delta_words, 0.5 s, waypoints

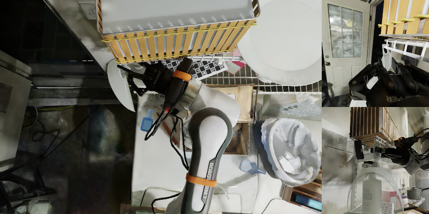R -103 572 219, -90 -7 43, 43 -9 90, 31. Camera 1202, 0 99 16, 100 0 0

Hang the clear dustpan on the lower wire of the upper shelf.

R right 9 down 2 near 1 tipaway 0 close 31
